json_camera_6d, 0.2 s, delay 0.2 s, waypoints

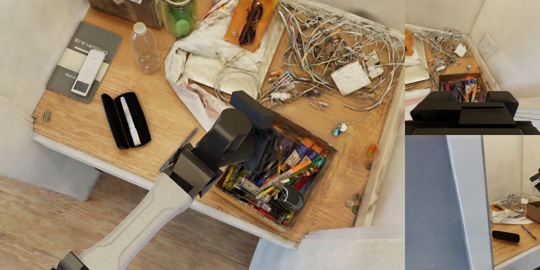R 146 40 841, 79 -17 59, 57 55 -61, 22. Camera 1007, 0 -25 -97
{"arm": {"position": [0.146, 0.040, 0.841], "rotation": [0.217, -0.819, -0.531, 0.572, 0.547, -0.611], "gripper": 0.022}}

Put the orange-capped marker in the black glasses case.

{"arm": {"position": [0.181, 0.049, 0.871], "rotation": [0.246, -0.800, -0.548, 0.426, 0.597, -0.680], "gripper": 0.023}}
